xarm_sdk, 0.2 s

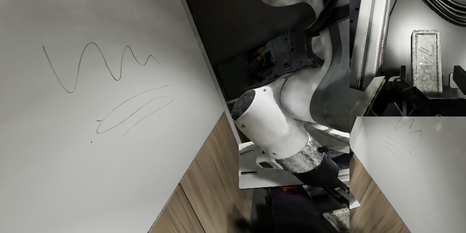R 162 231 56, -37 -17 -91, -41 91 0, 68. Camera 225 594 462, 60 -78 -18, -76 -49 -43
arm.set_servo_cartesian([161.9, 230.6, 55.9, -179.8, -24.2, -155.9])
arm.set_gripper_position(653)

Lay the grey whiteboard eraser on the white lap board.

arm.set_servo_cartesian([160.1, 229.5, 50.0, -179.8, -24.3, -155.7])
arm.set_gripper_position(651)
